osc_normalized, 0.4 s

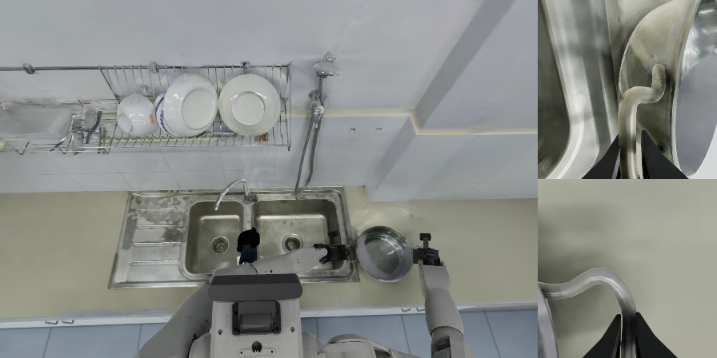R 424 -769 89, 46 -32 -83, -15 -95 28, 11. L 427 -418 78, 15 -77 -62, -8 -64 77, 14. Camera 44 -11 1518, 48 -3 -88, -2 -100 2

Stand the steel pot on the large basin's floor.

[0.001, 0.005, 0.085, 0.004, 0.006, 0.002, 1.00, -0.004, 0.003, 0.078, -0.004, 0.004, 0.007, 1.00]
